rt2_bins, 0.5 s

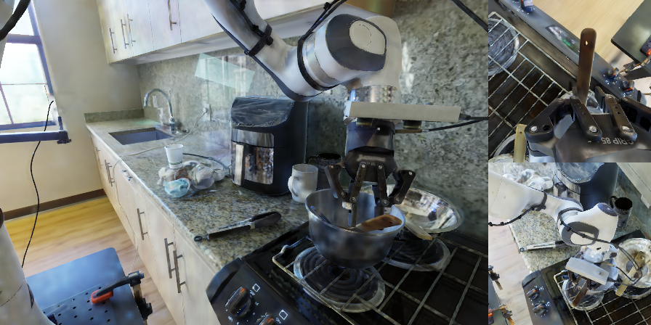R 503 -270 198, -37 -27 -89, -64 76 3, 36. Camera 134 -414 420, 59 74 -33, 78 -62 -1

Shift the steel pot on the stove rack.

0 128 128 128 128 128 128 151
